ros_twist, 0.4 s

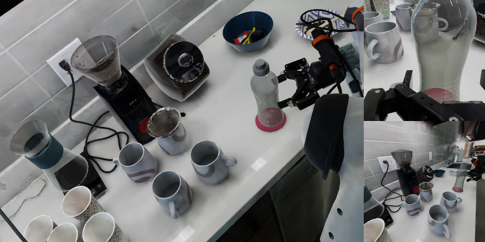R 628 134 102, -26 92 -29, 97 26 -3, 88. Camera -1 -1 846, 54 39 -75, 23 -92 -31

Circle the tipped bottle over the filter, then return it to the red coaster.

twist: {linear: {x: -0.008, y: 0.032, z: -0.011}, angular: {x: 0.01, y: -0.01, z: 0.01}}
gripper: {position: 0.088}
